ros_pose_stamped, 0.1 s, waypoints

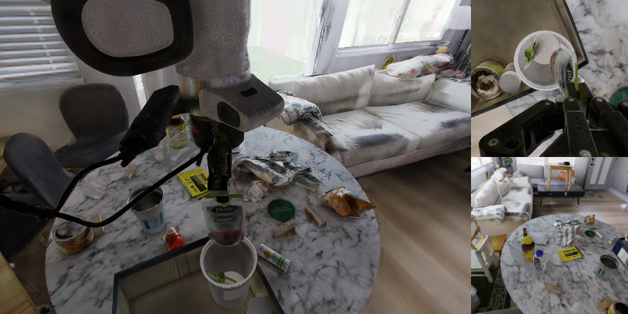R 456 -331 290, 4 1 -100, 82 57 4, 9. Camera 232 -521 576, 66 48 -58, 59 -81 0
pose: {position: {x: 0.4561, y: -0.3308, z: 0.2900}, orientation: {x: 0.463, y: 0.886, z: 0.013, w: 0.014}}
gripper: {position: 0.0095}

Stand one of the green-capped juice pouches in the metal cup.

pose: {position: {x: 0.4535, y: -0.2604, z: 0.3183}, orientation: {x: 0.473, y: 0.881, z: 0.001, w: 0.000}}
gripper: {position: 0.0000}
